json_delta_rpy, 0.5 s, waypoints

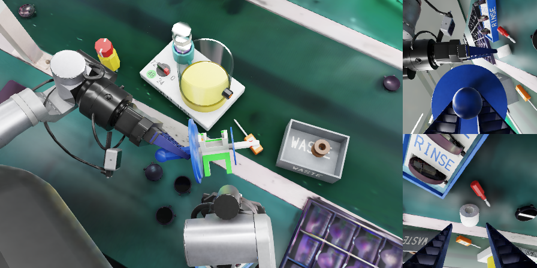R 316 -24 56, 24 13 -96, -58 81 -3, 58. L 293 101 143, 24 -96 -13, 29 20 -94, 22. Camera 188 -68 869, 21 24 -95, 75 -66 0

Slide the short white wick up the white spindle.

{"right": {"position": {"x": 6.1, "y": 4.8, "z": -36.0}, "rotation": {"roll": -0.3, "pitch": 0.0, "yaw": 0.4}, "grip": 0.24}, "left": {"position": {"x": 0.0, "y": -0.3, "z": 0.0}, "grip": 0.00}}
